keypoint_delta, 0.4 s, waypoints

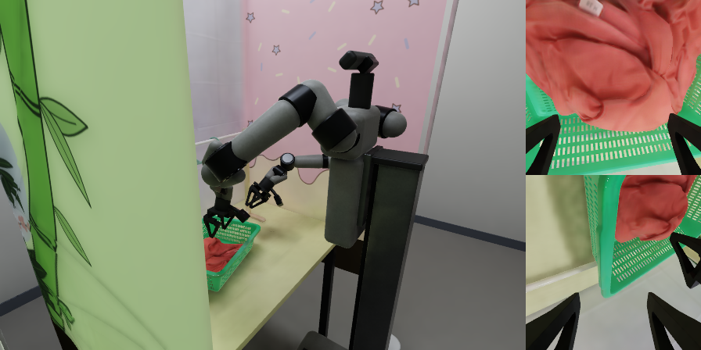R -55 537 1101, -64 70 -32, -26 -59 -77, 54. L -169 567 941, -19 98 -9, -37 -16 -92, 89. Camera 703, 0 34 94, 100 0 0

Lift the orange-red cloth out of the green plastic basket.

R499517466510507542496521527 L500499500499500496501501505
